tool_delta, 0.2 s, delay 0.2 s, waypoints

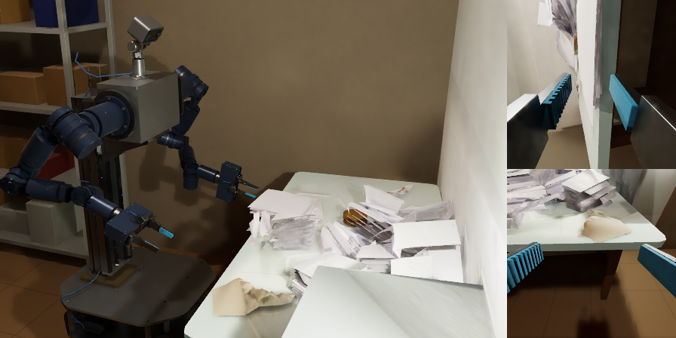R -282 795 1523, 87 37 -32, -35 2 -94, 92. L 3 878 2125, 89 21 -41, -19 98 8, 37. Base. Camera 915, 0 34 94, 100 0 0

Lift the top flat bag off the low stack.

R500500500500500501500 L503501518500500500499 B499500500
